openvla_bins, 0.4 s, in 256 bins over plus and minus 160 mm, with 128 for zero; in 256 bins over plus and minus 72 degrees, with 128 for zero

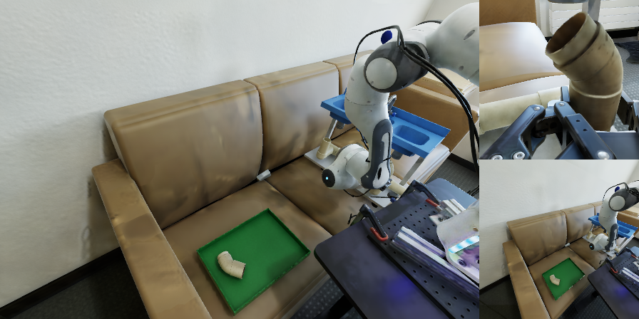R 629 75 1006, 89 1 45, 34 63 -70, 50. Camera 820, 7 -75 -66

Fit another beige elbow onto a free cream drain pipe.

128 128 128 128 128 128 26
